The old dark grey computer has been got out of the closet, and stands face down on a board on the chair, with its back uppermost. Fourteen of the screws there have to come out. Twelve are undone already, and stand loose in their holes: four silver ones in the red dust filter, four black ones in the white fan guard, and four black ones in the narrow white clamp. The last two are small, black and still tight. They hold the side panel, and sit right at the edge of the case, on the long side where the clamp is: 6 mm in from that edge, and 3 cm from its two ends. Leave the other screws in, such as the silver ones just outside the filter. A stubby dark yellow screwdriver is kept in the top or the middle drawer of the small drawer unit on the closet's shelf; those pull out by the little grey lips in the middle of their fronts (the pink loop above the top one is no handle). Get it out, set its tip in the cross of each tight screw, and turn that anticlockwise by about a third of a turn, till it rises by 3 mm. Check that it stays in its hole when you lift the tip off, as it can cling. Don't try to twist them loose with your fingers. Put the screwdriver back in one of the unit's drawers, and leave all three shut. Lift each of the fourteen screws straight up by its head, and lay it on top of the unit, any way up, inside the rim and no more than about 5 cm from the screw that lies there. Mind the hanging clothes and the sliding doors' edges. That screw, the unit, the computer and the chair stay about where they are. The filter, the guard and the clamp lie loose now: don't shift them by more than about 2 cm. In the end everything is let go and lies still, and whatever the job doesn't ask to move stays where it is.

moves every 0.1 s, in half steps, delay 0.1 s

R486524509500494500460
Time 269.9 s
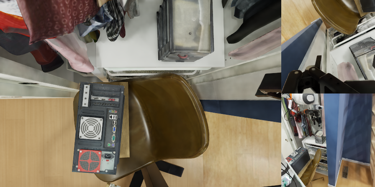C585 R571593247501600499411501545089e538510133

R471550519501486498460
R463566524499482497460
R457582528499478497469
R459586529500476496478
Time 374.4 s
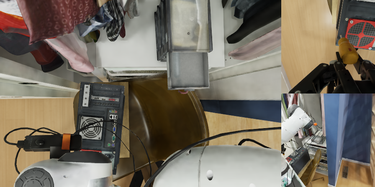C585 R455679193490597479599509495026e565556202

R523464573510562506490e568494468
R528460577510568506490e573492461
R535456582510572508490e577492455
R540450586510576508490e580490449
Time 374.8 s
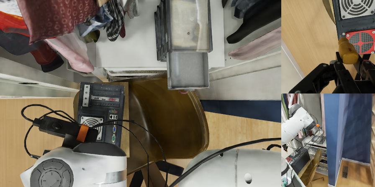C585 R459674205482597487592513464026e574555198

R547446589509580510490e580490443
R553444591509584510490e580488437
R560440594510586512490e578488431
R568438597509588514490e576488424
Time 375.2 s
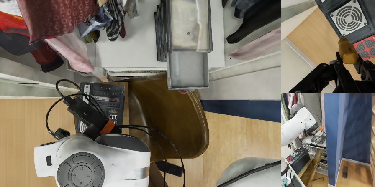C585 R466666219474597499570518431026e585554189

R575434595509590516490e574486419
R584432594508592518490e570486413
R589430592509594521490e566486407
R596428590509594521490e561486403
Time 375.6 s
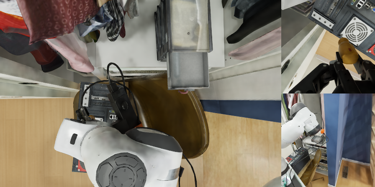C585 R477657233469594514531524408026e595552178

R603428584508594523490e556484399
R607426580510594523490e548484396
R612426575510592525490e543484394
R615426570511590528490e535484391
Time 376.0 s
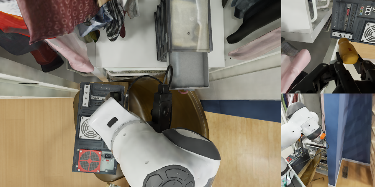C585 R492647245469590531485527405026e603550164

R619424565511588528490e529484391
R621426559513586528490e523482391
R622426551513584528490e516482392
R620428544515580529490e509482394
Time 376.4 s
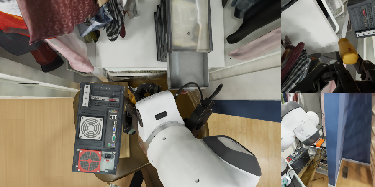C585 R509638253473585546444525421026e607548149

R619430537515578527490e503482398
R616432532515574527490e498482400
R614436527515570527490e491484407
R609438523516566525490e487484411
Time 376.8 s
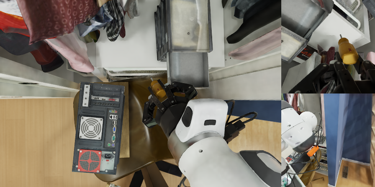C585 R524629257480579558417518447026e608547135

R606440519515562523490e485484417
R599442516516556521490e483484423
R593446514516552521490e480486430
R586450511516548519490e479486436
